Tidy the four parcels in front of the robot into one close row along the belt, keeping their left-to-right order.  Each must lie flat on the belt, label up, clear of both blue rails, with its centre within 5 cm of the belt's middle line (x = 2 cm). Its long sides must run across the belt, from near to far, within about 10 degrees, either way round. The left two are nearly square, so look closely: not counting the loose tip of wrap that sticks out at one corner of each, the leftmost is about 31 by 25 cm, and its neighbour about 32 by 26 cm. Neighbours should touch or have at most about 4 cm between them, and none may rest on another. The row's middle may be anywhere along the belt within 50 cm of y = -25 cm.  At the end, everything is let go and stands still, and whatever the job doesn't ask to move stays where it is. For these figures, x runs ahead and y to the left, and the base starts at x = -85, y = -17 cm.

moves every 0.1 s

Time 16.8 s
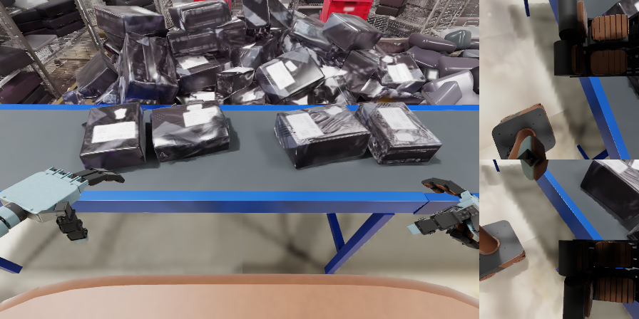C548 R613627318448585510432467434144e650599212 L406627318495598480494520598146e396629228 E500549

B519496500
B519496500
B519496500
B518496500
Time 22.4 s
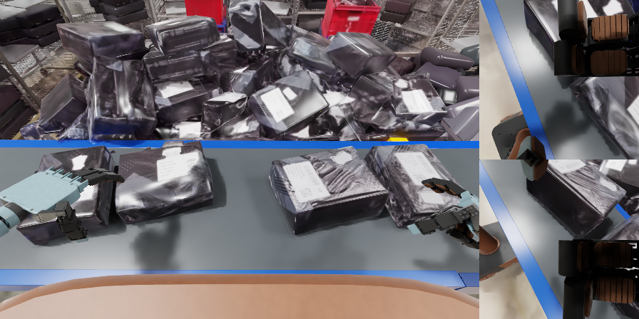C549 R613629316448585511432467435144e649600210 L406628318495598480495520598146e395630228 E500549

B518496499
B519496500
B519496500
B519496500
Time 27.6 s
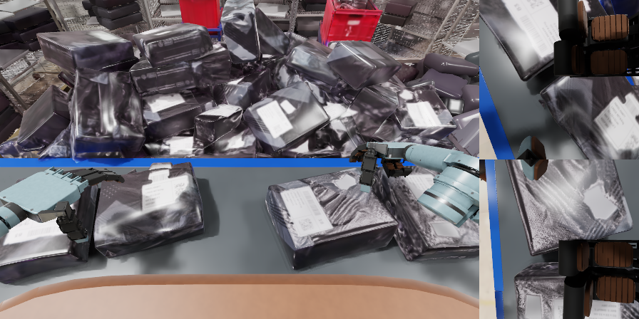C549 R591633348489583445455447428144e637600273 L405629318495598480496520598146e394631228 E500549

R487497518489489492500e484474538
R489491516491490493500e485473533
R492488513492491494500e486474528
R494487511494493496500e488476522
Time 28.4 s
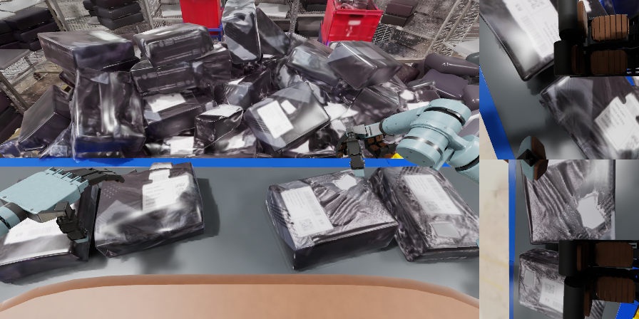C549 R587628356510573432461440430143e629586290 L405629318495598480496520598146e394631228 E500549

hold
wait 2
L501499502e500500501
L506498505501501498500e502500504
L512495508501502494500e506500508
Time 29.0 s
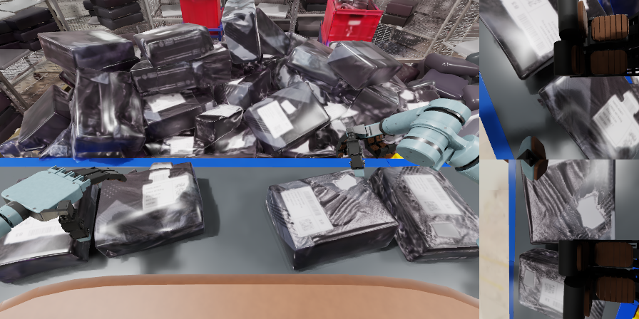C549 R587628356510573432461440430143e629586290 L407628319497598481498519598146e395631229 E500549

L518493512501503491500e509501514
L524490517502504489500e511500518
L531487519502506486500e514500521
L538484521502508485500e516498525
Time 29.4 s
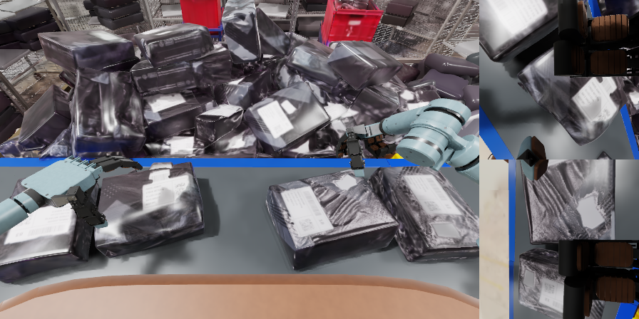C549 R587628356510573432461440430143e629586290 L419624326513598482508517598147e400631237 E500549

L545480522501509484500e517497528
L552476521501511484500e519495530
L560473519501514485500e521492532
L567469515501516485500e521490533
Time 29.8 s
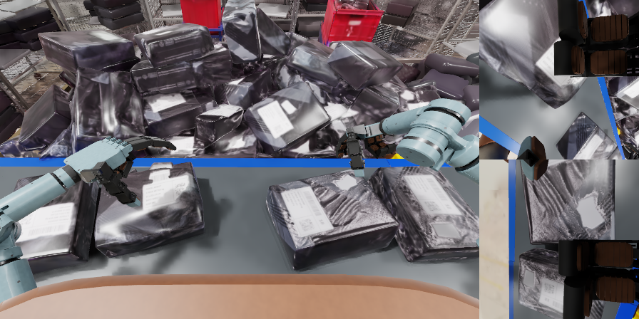C549 R587628356510573432461440430143e629586290 L443614334532592479530512595147e409629250 E500549

L573465510501519487500e522487533
L578463502501521490500e522484534
L581462493502522492500e522481532
L583464483502524495500e522479531
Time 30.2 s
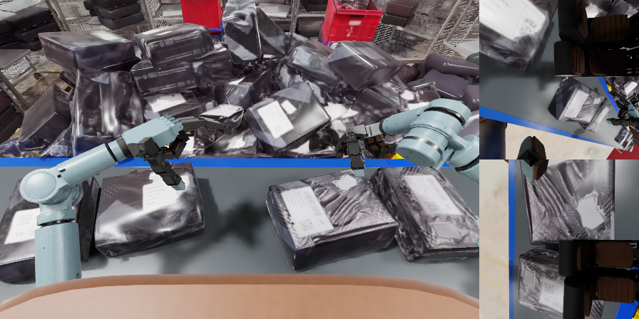C549 R587628356510573432461440430143e629586290 L477600333537588468559504581147e418622264 E500549

L583467472503525500500e521476531
L580472463504525504500e520474529
L574481455505525507500e518472527
L566490450507524510500e517471524
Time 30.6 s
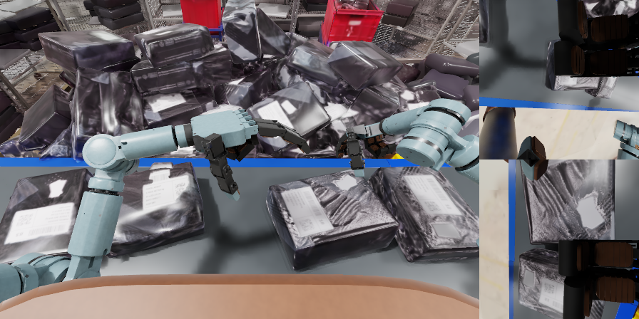C549 R587628356510573432461440430143e629586290 L510590316517591463584506554147e426611275 E500549

L558501447509522514500e516470522
L548512448510520517500e515470520
L536522452512518518500e513470518
L525530459513515519500e512471515
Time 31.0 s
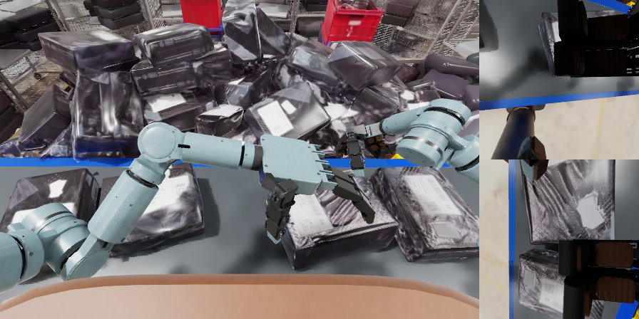C549 R587628356510573432461440430144e629586290 L528598295484596477593523530147e432599284 E500549

L516536469514512520500e511471513
L507539479515510520500e510472512
L500540488516508520500e509473510
L494538498516506518500e508475508
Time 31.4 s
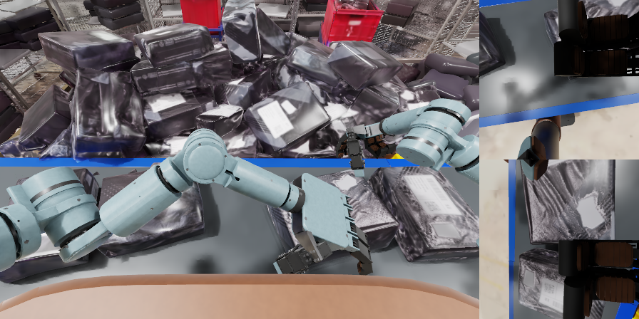C549 R587628356510573432461440430144e629586290 L531613287457590499587541525146e436589288 E500549

L490533505515505516500e507478506
L489528510513503515500e507480505
L489522513511502512500e506483503
L490517513510502509500e503487503
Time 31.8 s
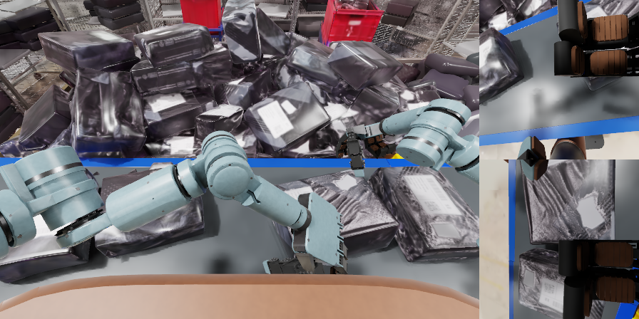C549 R587628356510573432461440430144e629586290 L526626292438576520578555531146e438581290 E500549

L492511510507501507500e502490502
L495505506504500504500e501494501
L498502503e500498501
hold
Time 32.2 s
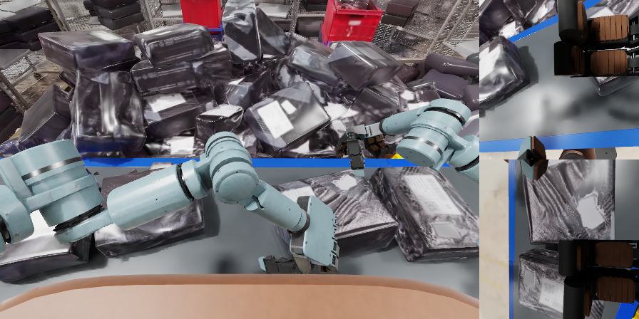C549 R587628356510573432461440430144e629586290 L524629294435572524575557533146e439579290 E500549

hold
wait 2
R499506500499500499500 L501505499
R499512501 L502511498
R498513501499499498500 L502513498500499499500
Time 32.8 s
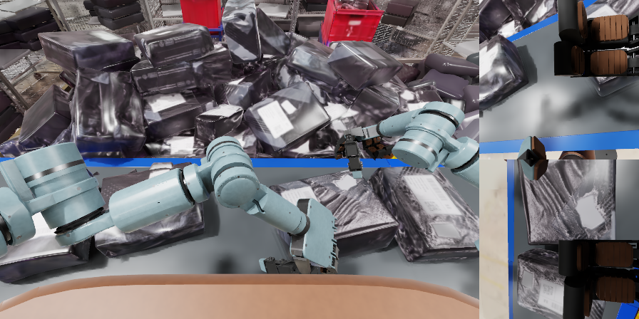C549 R586631356512572431461440430144e628587290 L525631294435572524575557534146e439580290 E500549

R499513500e489513498 L502513498e501516492
R498513500499499498500e488515498 L502514498e503516491
R497515500 L503514496
R498514501499499498500 L503513498
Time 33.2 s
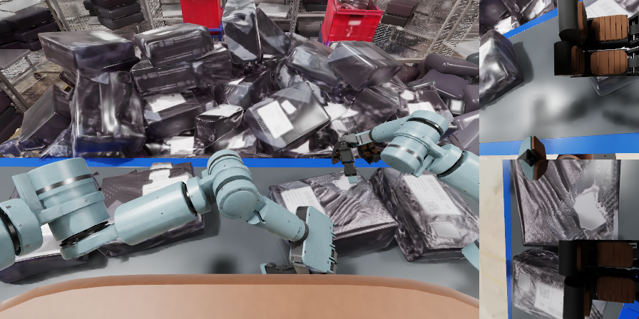C549 R586636356515571431460440431144e624591289 L526637293435572524575556534146e439585287 E500549

R499509500 L502508498
R499508499 L500509499500499500500
R500511498 L499512501
R501514498499501499500e495511495 L499513501501499500500
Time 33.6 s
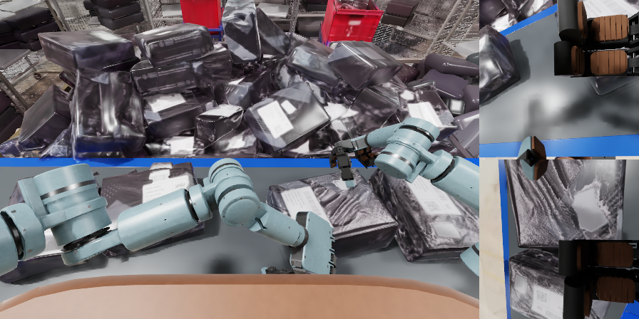C549 R585641356516570430459440431144e623593288 L526642293435573524575556535146e440587286 E500549

R501514498e493511496 L499513501
R498514497 L499514500
R500514498 L499514500500499500500
R500514498499500499500 L499513501
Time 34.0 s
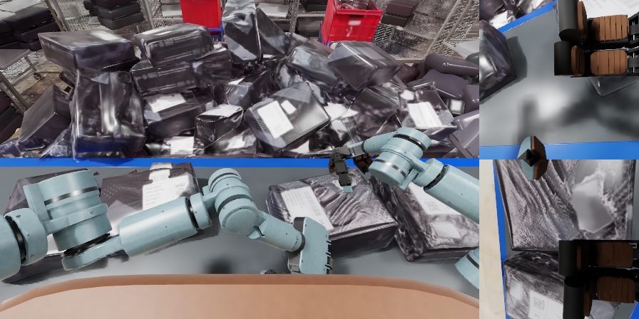C549 R586647355516569430458440432144e622597287 L526647293435573524575555536146e439590285 E500549

R500509498 L499508501
R501502496499501501500 L497502505500499501500
R503499494499503502500 L495500510
R505499494499504501500 L493499512500499501500
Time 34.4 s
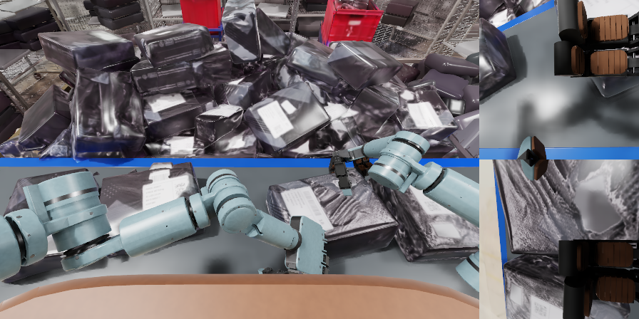C549 R586649353513568428457439434144e623598285 L525649295434572523574556537147e438590285 E500549

R505499494499504501500 L493499513
R504499494500504502500 L493499514501498501500
R504499493500504502500 L493499513
R504499493499504501500 L493499513
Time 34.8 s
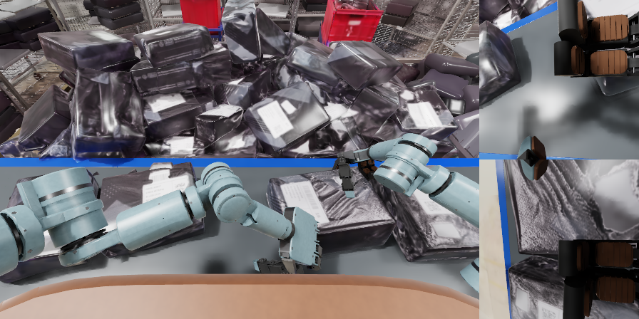C549 R588648351507568427455437437145e624599284 L522649301433571522573557538147e437590287 E500549

R504499494499503501500 L493499512500499501500
R504499496499504501500 L493499512
R505499497499505502500 L492499512501501501500
R504499497500506502500 L492499512
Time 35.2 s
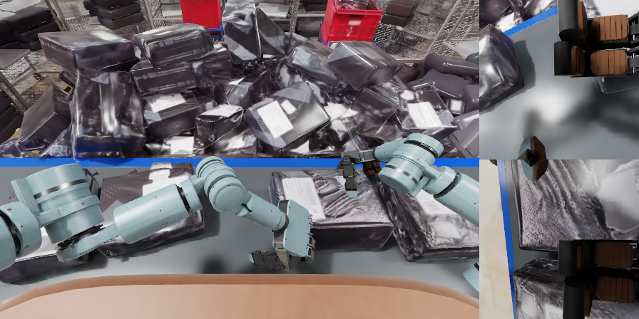C549 R590648350500568427452436441145e626599283 L519649305432570523572558538147e435589288 E500549

R504499497500506502500e499505496 L492499512501501501500
R505499497499505502500 L491499512502502501500
R504499497499506502500 L491499512
R502499499500503501500 L495499508e500502499
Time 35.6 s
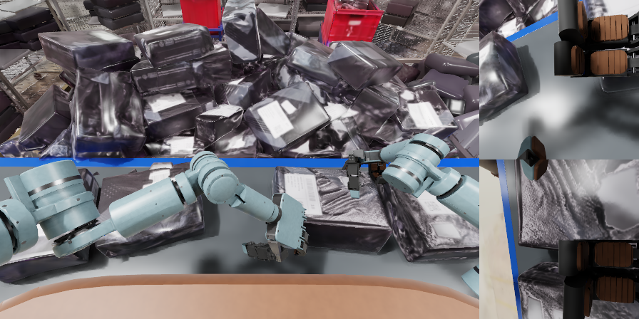C549 R592647348492567426449434445145e626601281 L515648310432569525572558538147e433588289 E500549

R502499497500503501500 L496498508502502501500e501502498
R503499495499506502500 L494498511504505502500
R504499494499507502500 L493499513504505502500
R504498494499507503500 L493499512504504501500
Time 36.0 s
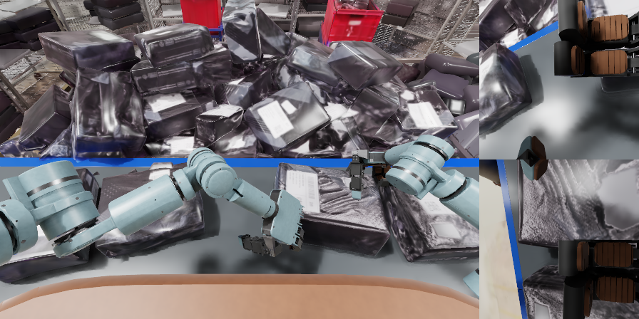C549 R593647347484566427447432450145e627602280 L513648314432566533574557536147e433588290 E500549

R504498494499506503500 L493499512504504501500
R503498493499507503500 L493499512504504501500
R502498492499508503500 L493498512503504501500
R502498491499508503500 L492499513503504501500
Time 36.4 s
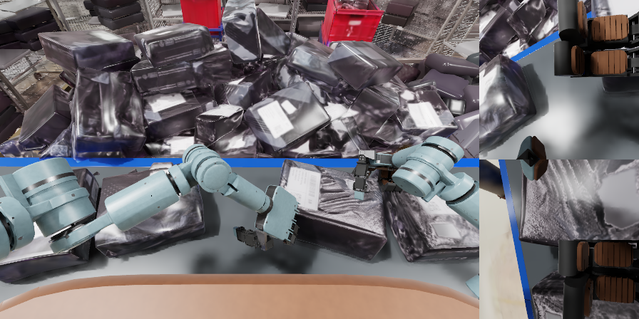C549 R594646343472564429445428457145e628603278 L510648320434563541575556534147e431588291 E500549

R503498491499508504500 L493499512503504500500
R502498489499508504500 L493499512503504500500
R501497487498509504500 L492499512502503501500
R500497487498509504500 L492499512502503501500
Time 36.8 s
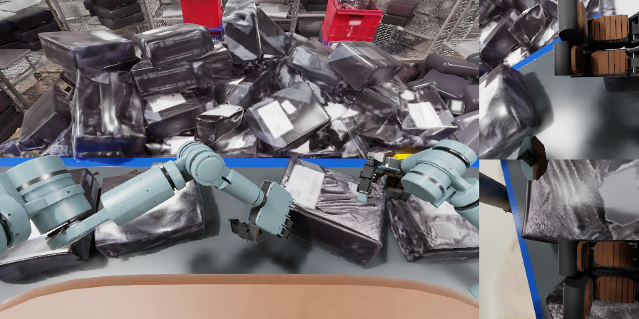C549 R594645339459561432444424466145e630605275 L507647325436560548577556532147e429588292 E500549

R500498490499507503500 L493499510502502500500e497504499
R499498489498506502500 L493499509501502500500e497505499
R498497487497507503500 L493500508
R497496487498507503500 L493500508500501500500
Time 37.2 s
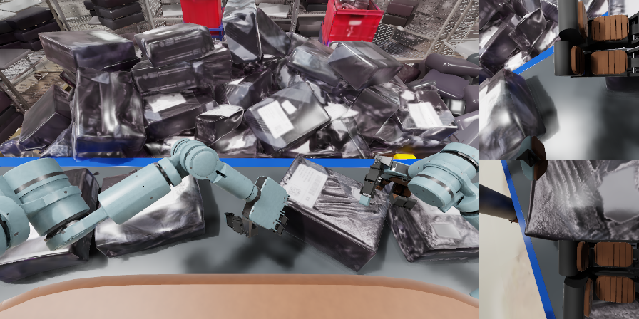C549 R594644334449557436444421475145e630606273 L504647328438560551578555530147e428589292 E500549

R497497486498507503500 L493500509
R497498489498505502500 L494499507500501500500
R496498490498503502500 L494499506
R495498488498503502500 L494499506500501500500
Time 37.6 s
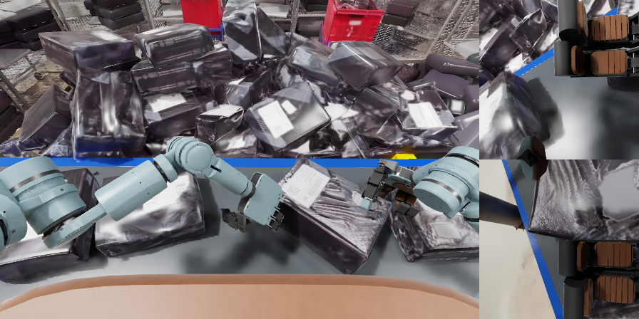C549 R593643329442553438445418481145e629608272 L501647331438559552578555529146e426588293 E500549

R494498487498504502500 L493499506
R493497487498504502500 L493499506500501500500
R493497488498503502500 L493500507500502500500
R494497488498503502500 L494500506
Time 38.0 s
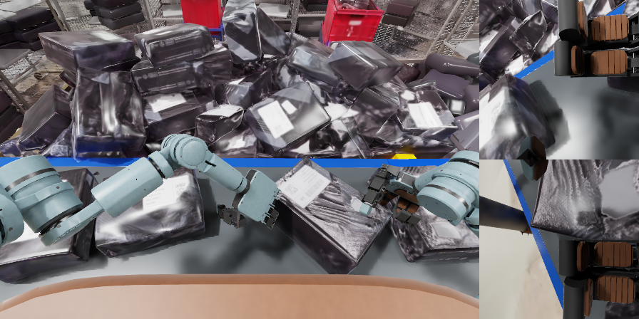C549 R590642323437549440447416487145e628609270 L498647334440559553579555527145e425588294 E500549

R495498488498503502500 L494499505500501501500
R493498489498502501500 L494499506
R492498489498500501500 L494498505e500503499
R492498488 L493498505500501500500e499504499
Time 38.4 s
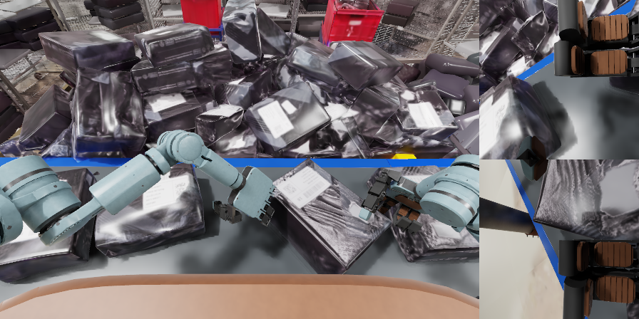C549 R588642318435547440448415491145e627611270 L496647337440558554578556527145e424588294 E500549

R492499488498500501500 L494499505
R491499488 L494499505
R492498488498500500500 L494498505500501501500
R492498488 L493498505
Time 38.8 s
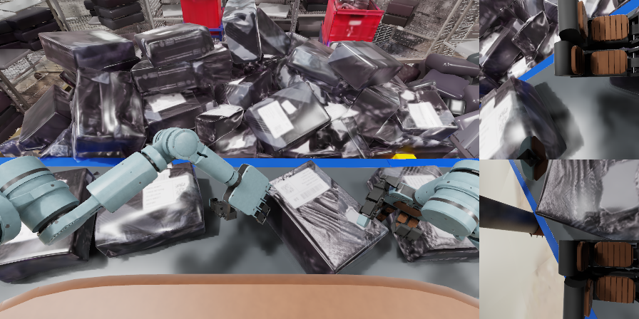C549 R584641313434545440448415493145e625612269 L493647338440558555578557525145e423588294 E500549

R491498489498500501500 L493498505
R495499493 L496499503
R495499494499498500500e503497501 L497499503
R492499490499496500500e503497501 L495498504
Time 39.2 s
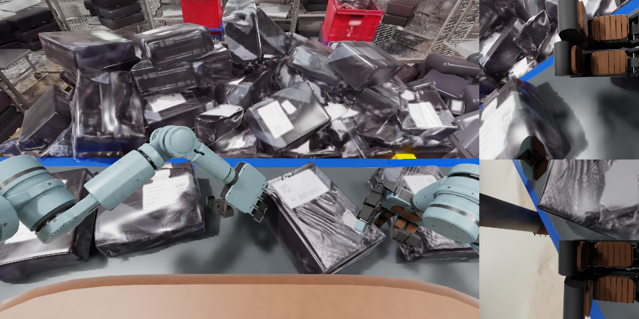C549 R581641310435543437449414495145e624612269 L491646340440558555578557525144e422588295 E500549

R492499489499495500500 L494498505
R492499489499495500500 L494498506
R491499489499496500500 L494498506
R491499489499496500500 L494498505e500503499
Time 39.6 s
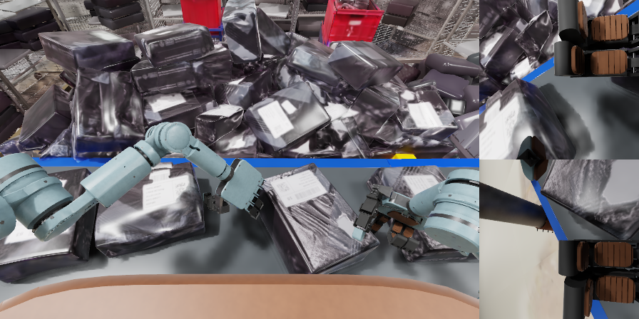C549 R578641305439542433449414493145e623612270 L488645342440558555578557525144e421587296 E500549

R491498489499495500500e501496504 L494498505e500504498
R492498491499496500500e504495504 L496498503
R493499491498494500500 L495498504
R492499490498493500500 L494498506
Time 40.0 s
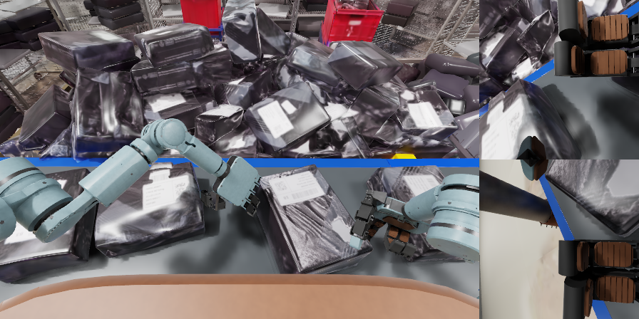C549 R575641301444540427450414491145e623612271 L486645344440558555578557525143e421588296 E500549

R491498490498492500500 L493498507500498500500
R490498490498491500500 L493498507
R493498493499494500500e503494506 L495498505
R493498493499494501500e504492506 L496498505500498499500
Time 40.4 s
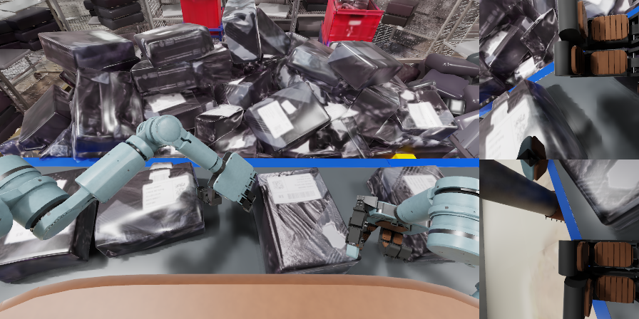C549 R571640297453538420451414488145e622611273 L483644347439558554578557527143e419587296 E500549

R492498492498492501500 L495498506500497498500
R490498491497491501500 L494497507501497498500
R490497491498491501500 L494498507500497499500
R498493494500494501500 L494495504
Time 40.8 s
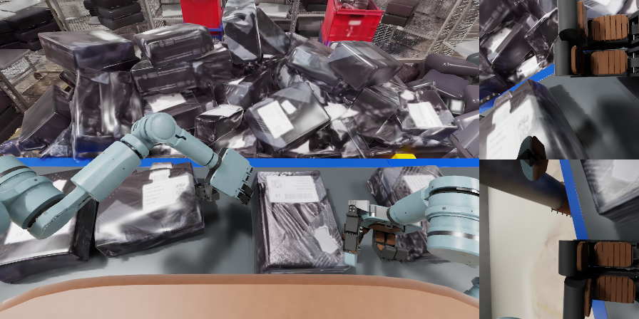C549 R568639293463535414454413484145e621609275 L481643349438559552578555531144e418588297 E500549

R505490497502496502500e512491504 L495491501500501500500e498502499
R508489499502496502500e516489503 L496489501e499502499
R510488499502496501500 L496491500
R508488499502497502500 L495490501500501499500
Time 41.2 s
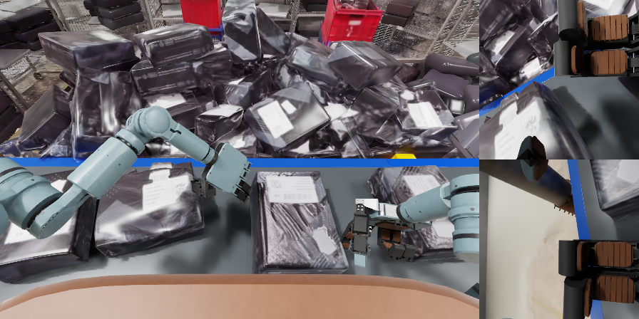C549 R570635292468536413458412479145e625607276 L479639350439559552578554530145e417588297 E500549

R506491499502497502500 L496492501
R505491499502497502500 L497492501
R506489499502497502500e512490503 L498490500
R507487499502496502500e513488503 L498489501501501500500
